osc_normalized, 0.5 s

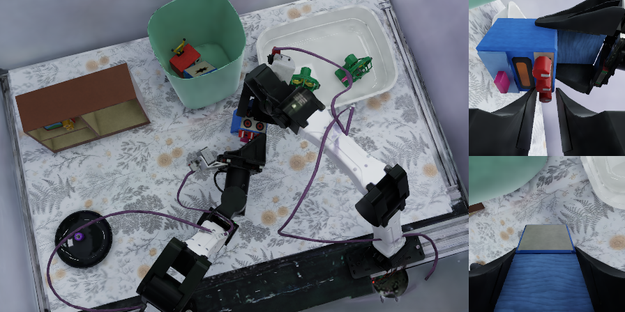R 424 -68 189, 48 11 -87, -38 -87 -31, 72. L 358 -55 177, 91 -41 2, -15 -28 95, 24. Camera 57 88 1387, 22 -6 -97, -27 -96 0

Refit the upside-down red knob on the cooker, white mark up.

[0.010, -0.005, 0.000, -0.010, 0.002, -0.002, 0.32, -0.105, 0.047, -0.010, 0.000, 0.000, 0.000, 0.51]
